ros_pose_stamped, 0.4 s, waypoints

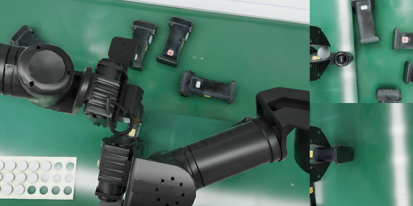R 258 84 67, 34 -2 -94, 6 100 0, 28. L 310 95 111, 0 0 -100, -7 -100 0, 25. Camera 157 6 810, 27 4 -96, 14 -99 0
right_pose: {position: {x: 0.2579, y: 0.0839, z: 0.0666}, orientation: {x: 0.032, y: 0.984, z: -0.003, w: 0.174}}
right_gripper: {position: 0.0284}
left_pose: {position: {x: 0.3101, y: 0.0946, z: 0.1110}, orientation: {x: 0.999, y: -0.036, z: 0.001, w: 0.002}}
left_gripper: {position: 0.0253}

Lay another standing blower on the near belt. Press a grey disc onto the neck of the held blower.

right_pose: {position: {x: 0.2573, y: 0.0845, z: 0.0670}, orientation: {x: 0.032, y: 0.984, z: -0.003, w: 0.173}}
right_gripper: {position: 0.0000}
left_pose: {position: {x: 0.3089, y: 0.0809, z: 0.1089}, orientation: {x: 0.999, y: -0.038, z: 0.001, w: 0.003}}
left_gripper: {position: 0.0187}
